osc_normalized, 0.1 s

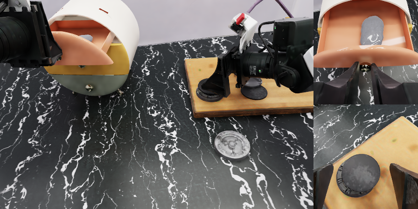R 426 -176 76, 66 69 -27, 72 -70 -2, 88. L 363 183 230, 93 -20 -30, -22 -98 -1, 19. Camera -49 4 433, 73 -3 -68, -10 -99 -6

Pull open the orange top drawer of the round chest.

[0.000, 0.000, 0.000, 0.000, 0.000, 0.000, -1.00, -0.036, 0.008, 0.002, 0.005, 0.002, 0.001, 0.86]
